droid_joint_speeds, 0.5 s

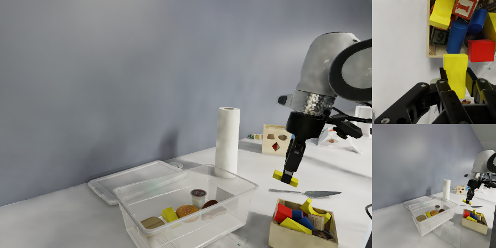R joints 5 -38 -1 -164 4 137 -17, 362 41 147, 18 8 -98, -35 94 2, 28. Camera 154 592 381, 72 -67 -19, -68 -74 2

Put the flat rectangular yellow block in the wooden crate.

[-0.02, 0.00, -0.01, -0.05, -0.01, 0.06, -0.02, 1.00]
